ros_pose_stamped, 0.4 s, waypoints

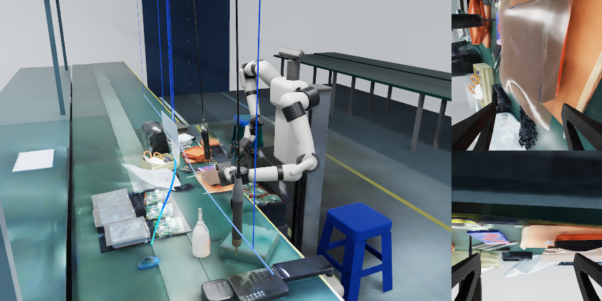R 184 -250 58, 67 6 -74, -9 100 0, 88. L 339 -12 80, 3 -86 -51, -11 50 -86, 60. Camera 917 1635 848, -32 -88 -34, -94 34 0
right_pose: {position: {x: 0.1841, y: -0.2495, z: 0.0584}, orientation: {x: -0.043, y: 0.933, z: 0.017, w: 0.358}}
right_gripper: {position: 0.0885}
left_pose: {position: {x: 0.3392, y: -0.0121, z: 0.0805}, orientation: {x: 0.054, y: -0.866, z: 0.497, w: 0.013}}
left_gripper: {position: 0.0605}

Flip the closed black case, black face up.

right_pose: {position: {x: 0.1845, y: -0.2501, z: 0.0581}, orientation: {x: -0.044, y: 0.932, z: 0.017, w: 0.358}}
right_gripper: {position: 0.0900}
left_pose: {position: {x: 0.3504, y: 0.0209, z: 0.1092}, orientation: {x: 0.049, y: -0.871, z: 0.489, w: 0.005}}
left_gripper: {position: 0.0620}
